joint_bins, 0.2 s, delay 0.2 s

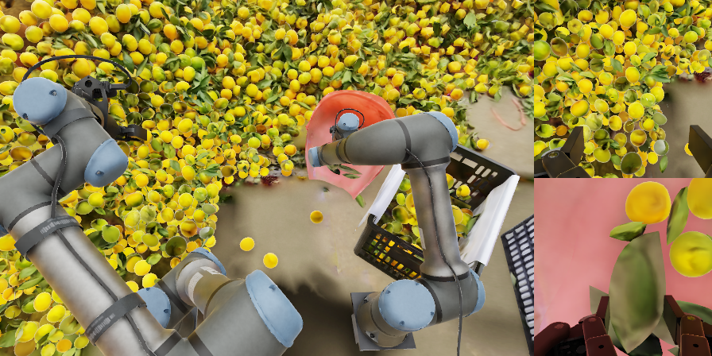R joints -77 -144 -91 -29 88 15, 707 -312 29, 10 -1 -99, -7 -100 1, 48. L joints -46 -55 -110 -85 70 39, 378 376 609, 47 -2 -88, 0 -100 2, 87. Camera -159 30 1239, 55 -2 -84, -3 -100 0

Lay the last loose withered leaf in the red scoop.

128 128 128 128 128 128 148 128 128 128 128 128 128 253
